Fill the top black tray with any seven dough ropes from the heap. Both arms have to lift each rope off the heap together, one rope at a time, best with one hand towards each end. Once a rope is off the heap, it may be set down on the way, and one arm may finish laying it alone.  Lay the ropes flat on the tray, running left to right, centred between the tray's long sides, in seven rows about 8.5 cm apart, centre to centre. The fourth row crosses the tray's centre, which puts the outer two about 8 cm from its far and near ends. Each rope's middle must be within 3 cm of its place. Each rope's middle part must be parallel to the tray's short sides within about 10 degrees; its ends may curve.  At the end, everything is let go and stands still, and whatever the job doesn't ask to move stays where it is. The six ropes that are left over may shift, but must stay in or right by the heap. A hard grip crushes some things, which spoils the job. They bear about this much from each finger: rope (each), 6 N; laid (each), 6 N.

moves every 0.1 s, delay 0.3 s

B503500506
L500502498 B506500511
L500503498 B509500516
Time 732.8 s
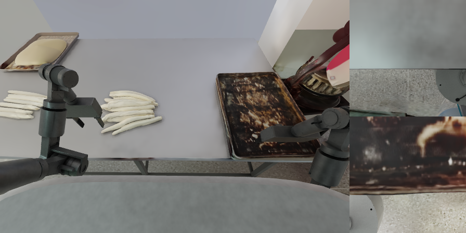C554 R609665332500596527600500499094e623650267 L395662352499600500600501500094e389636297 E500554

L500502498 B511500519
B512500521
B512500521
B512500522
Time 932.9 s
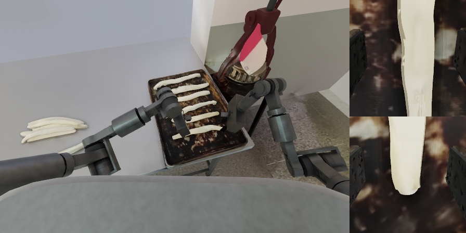C554 R564680363480597510521494598049e611638294 L512678358528595511529503404051e428624307 E500554

R492495499499497501500 L488495505499507500500
R491496499499496501500 L487497506499507500500
R491496499499496501500 L487498506499506501500
R491497499499497501500 L487499506499506501500
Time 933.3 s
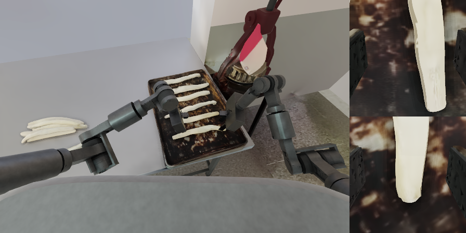C554 R561677363478597508517496598049e609636296 L508676359528596508519503402051e425621310 E500554

R491498499499497501500 L488500506500506501500
R494499499 L493500503500503501500
R496498500499498501500 L494499502500503500500
R495497499 L492499503500504500500
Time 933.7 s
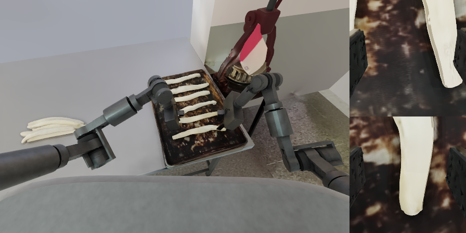C554 R557676362476597505512498599049e608635298 L503675362527596505510502401051e422619313 E500554

R495496499500498501500 L491499504499503501500
R496496500 L493498504499503501500
R496496500 L494497503
R496496500 L494497502500502500500
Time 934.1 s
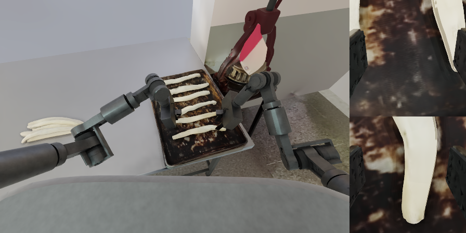C554 R555675362475597504510499600049e607634299 L500675363526596503506502400051e419618315 E500554

R497497500 L495498502
R496496499 L493495503500502500500
R495494499 L492492504
R494493499 L491490504
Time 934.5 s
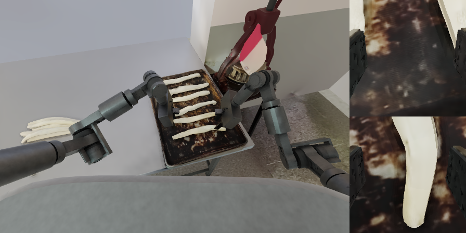C554 R554673362474597504509499600049e605634300 L497674364526597502503501400051e418616316 E500554

R494493499 L492489504
R496495500 L495494502
R499498500 L499498501
hold
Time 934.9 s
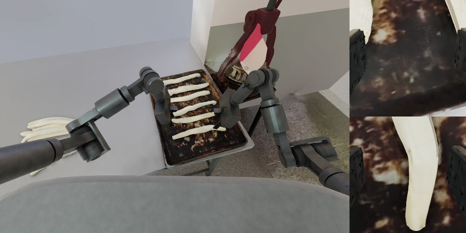C554 R551671361474597503509499600049e604633301 L494670366526597501502501400051e416615317 E500554

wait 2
B499504505
B498508510
B497513514
B497517516
B497519517
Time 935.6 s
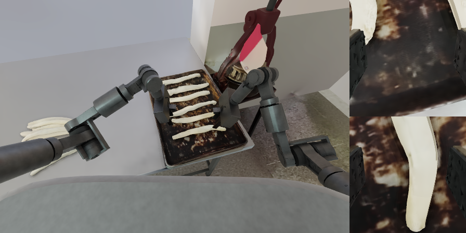C554 R551670361474597503509499600049e603633301 L494670366526597502501501400051e414615317 E500554

B497519518
B497519518
B497519518
B498519518
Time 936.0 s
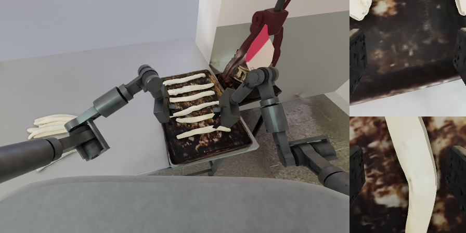C554 R551670361474597503509499600049e604633301 L494670366526597502501501400051e415615318 E500554

B498519518
B498519518
B498519518
B498519519
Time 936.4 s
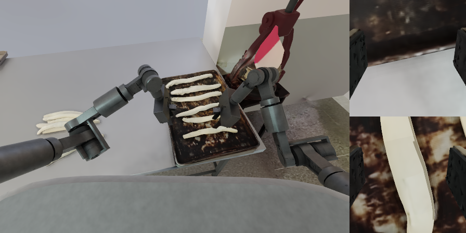C554 R551670361474597503509499600049e604633301 L493670366526597502501501400051e415615318 E500554

B498519518
B499519518
B499519518
B500518518
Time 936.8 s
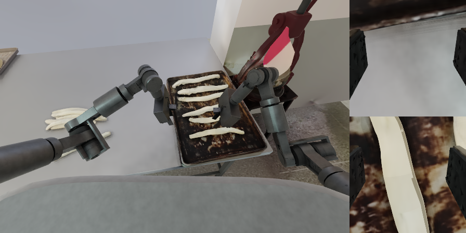C554 R551670361474597503509499600049e604633301 L493670366526597502501501400051e415615318 E500554

B500519519
B500519518
B500519518
B499519518
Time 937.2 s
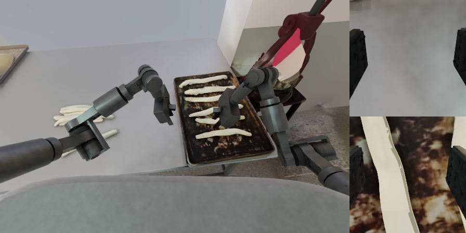C554 R551670361474597503509499600049e604633301 L493670366526597502501501400051e415615318 E500554

B499519518
B500519519
B500519518
B500519518
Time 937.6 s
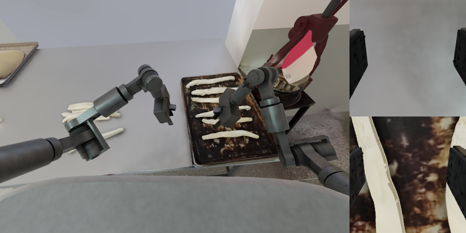C554 R551670361474597503509499600049e604633301 L493670366526597502501501400051e415615318 E500554

B500519518
B500519518
B501519519
B501519518
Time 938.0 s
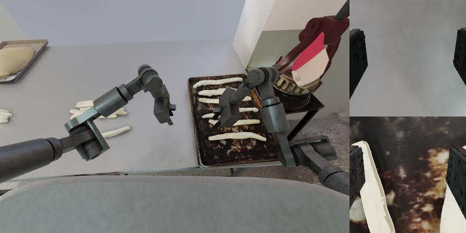C554 R551670361474597503509499600049e604633301 L493670366526597502501501400051e415615318 E500554

B502519519
B502519518
B502519518
B502519518
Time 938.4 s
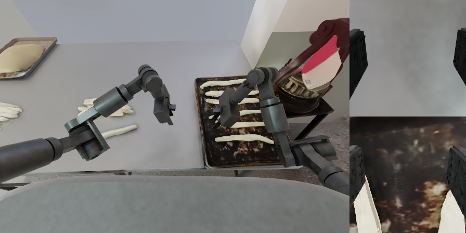C554 R551670361474597503509499600049e604633301 L493670366526597502501501400051e415615318 E500554

B502518518
B502518519
B502518519
B502519518
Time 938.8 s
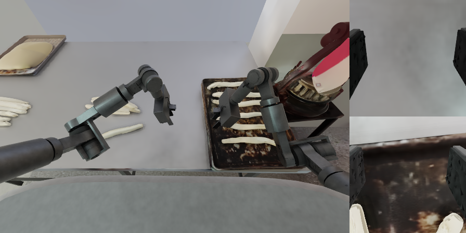C554 R551670361474597503509499600049e604633301 L493670366526597502501501400051e415615318 E500554

B502519518
B502519518
B502519518
B503519518
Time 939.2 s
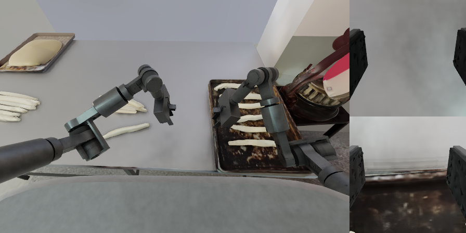C554 R551670361474597503509499600049e604633301 L493670366526597502501501400051e415615318 E500554

B503519518
B504519519
B504519519
B504518518
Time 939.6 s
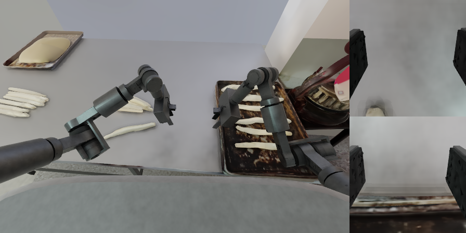C554 R551670361474597503509499600049e604633301 L493670366526597502501501400051e415615318 E500554

B504518518
B504518518
B504518518
B504519518
